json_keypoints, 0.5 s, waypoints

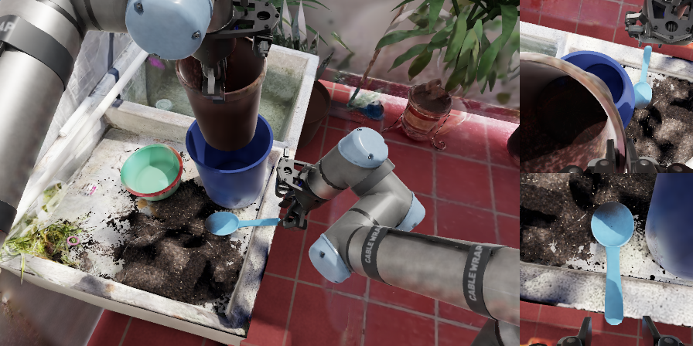R 422 -43 100, 10 41 -91, 98 -18 2, 48. L 498 80 418, 11 -1 -99, -99 9 -11, 13. Camera 1 42 884, 57 -4 -82, -7 -100 0
{"right": {"points": [410.2, -92.9, 208.7, 388.3, -37.5, 99.1, 454.9, -49.4, 100.7]}, "left": {"points": [484.8, 80.6, 536.9, 482.1, 81.2, 415.8, 514.4, 78.4, 419.5]}}

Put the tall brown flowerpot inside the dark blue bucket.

{"right": {"points": [410.1, -93.0, 208.5, 388.0, -37.5, 99.0, 455.1, -49.5, 100.5]}, "left": {"points": [492.1, 79.0, 399.3, 495.2, 78.9, 278.9, 515.1, 77.2, 281.1]}}
